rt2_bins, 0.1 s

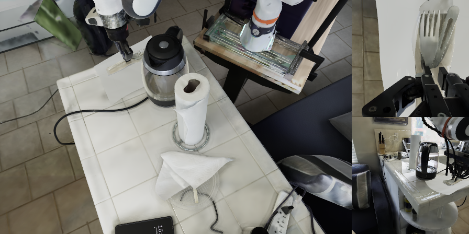R 583 -327 40, 5 13 -99, 37 92 14, 15. Camera 966 168 725, -37 -26 -89, -57 82 1

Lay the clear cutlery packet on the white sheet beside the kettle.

0 128 128 126 128 128 128 255
